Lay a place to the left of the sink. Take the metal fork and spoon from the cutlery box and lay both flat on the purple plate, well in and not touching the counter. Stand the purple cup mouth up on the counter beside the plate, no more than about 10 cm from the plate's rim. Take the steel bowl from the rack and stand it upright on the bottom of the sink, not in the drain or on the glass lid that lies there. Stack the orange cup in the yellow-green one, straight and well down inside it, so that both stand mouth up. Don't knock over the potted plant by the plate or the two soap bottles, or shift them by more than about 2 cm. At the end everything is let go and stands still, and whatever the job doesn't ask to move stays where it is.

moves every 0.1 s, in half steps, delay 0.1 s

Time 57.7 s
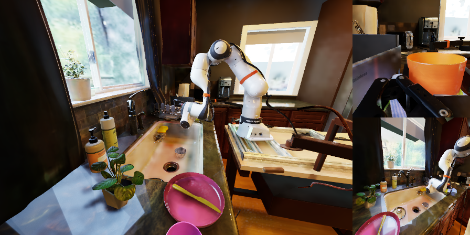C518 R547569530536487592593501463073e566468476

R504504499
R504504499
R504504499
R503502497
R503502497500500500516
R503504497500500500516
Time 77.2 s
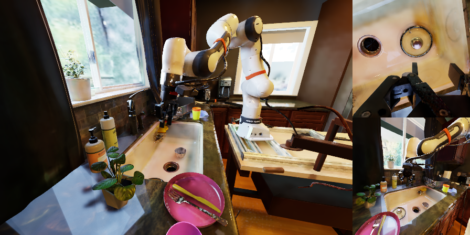C518 R487555388487599496448490415051e589448451

R531458693509488508500
R536464690509488508506
R538470689509488508506
R540474686507488510505
R543478683506488508500
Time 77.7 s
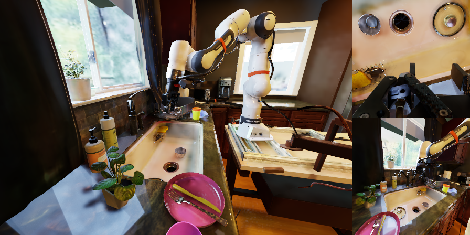C518 R490550426482598503451494413057e607441454

R544482682504486510500
R543484680506486511500
R542486679506486511500
R540486677506486511500
R537486675506486511505
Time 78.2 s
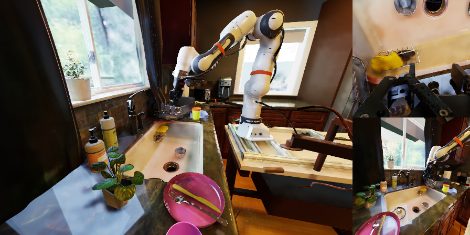C518 R496548463476597508454496411058e620438455

R534486675506486511505
R532486675507486510500
R527488676507488510500
R525488676507488510500
R523488678506486511500
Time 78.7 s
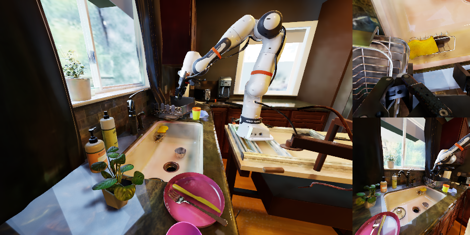C518 R504547500470595513457499409063e624438458

R519490679506486511500
R515494684507486510500
R508494688510486513500
R498492692512486514500
R492490698513486515505
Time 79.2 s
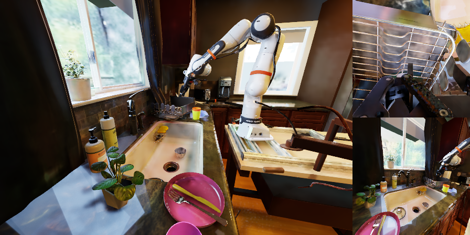C518 R512545534462591516461500408063e623438464

R490488701516486515505
R484486704520488519500
R480484705522488521500
R479482710524488524500
R477480711524486524500
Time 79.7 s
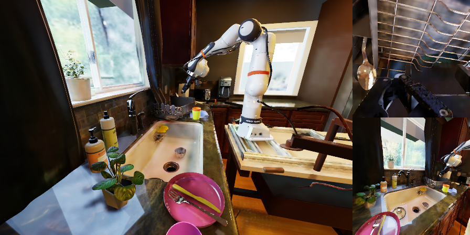C518 R516542569450584522463503407068e614440474

R470488701524486524500
R461494687520486522500
R445512638514486517500
R428526595510486513500
R427526552507488507500
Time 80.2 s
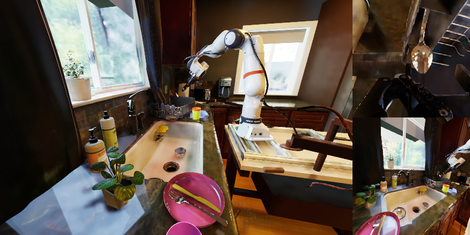C518 R518540601441574531463509408068e601447485

R435516527504488504500
R448504514503488506500
R461496512503490506500
R468492508503490506500
R469494506502490507500
